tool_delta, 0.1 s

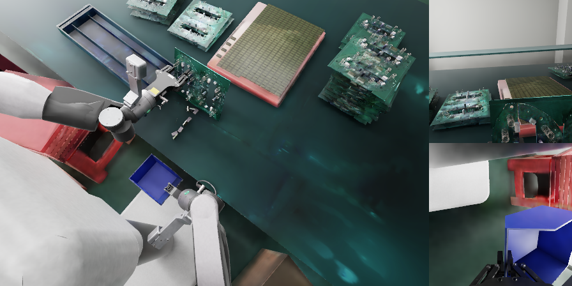R -140 778 139, -45 82 34, -65 -57 51, 4. L -107 609 485, 59 14 79, 80 2 -60, 37. Camera 701, 0 93 37, 100 0 0

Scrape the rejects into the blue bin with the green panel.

R482519521499500499496 L491501474499498500463
